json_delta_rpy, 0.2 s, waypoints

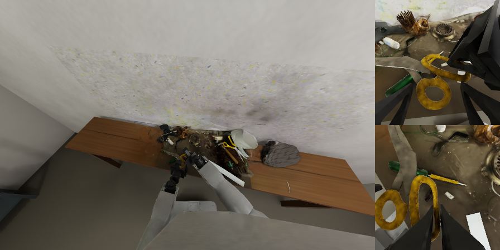R 456 57 93, 41 37 -84, 70 -72 2, 11. L 406 108 104, 81 -26 -53, -29 -96 3, 79. Base. Camera 159 60 944, 60 0 -80, 0 -100 0

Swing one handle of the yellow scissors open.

{"right": {"position": {"x": 1.7, "y": 3.7, "z": -2.2}, "rotation": {"roll": 0.7, "pitch": -0.1, "yaw": 2.1}, "grip": 0.00}, "left": {"position": {"x": -20.0, "y": 7.8, "z": 16.8}, "rotation": {"roll": 0.0, "pitch": -0.3, "yaw": 0.1}, "grip": 0.89}}
